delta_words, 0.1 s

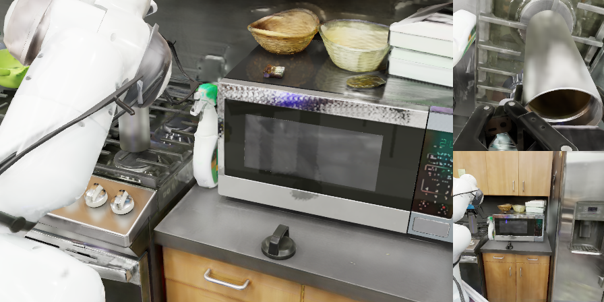R -226 510 1291, 6 96 29, -98 1 20, 75. Camera 780, 0 47 88, 100 0 0

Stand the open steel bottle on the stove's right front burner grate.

R left 5 down 4 away 4 tipaway 1 ccw 2 close 41
